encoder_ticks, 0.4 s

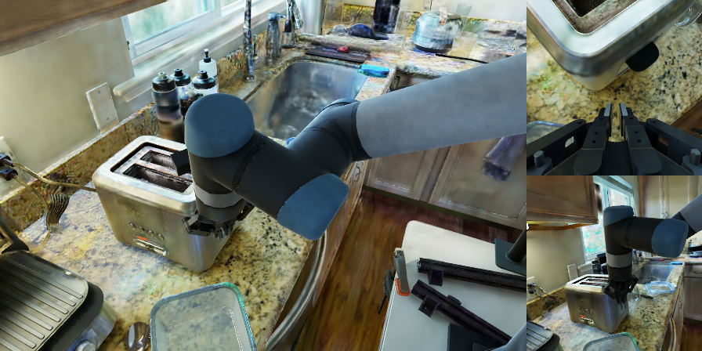R joints -186 -85 117 -136 -104 27, 532 22 164, 22 -26 -94, -58 -81 9, 10. Camera 279 372 628, 34 -70 -63, -90 -44 0
-67,1078,3375,500,869,2355,10

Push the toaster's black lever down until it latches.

-169,1062,3365,530,988,2055,10
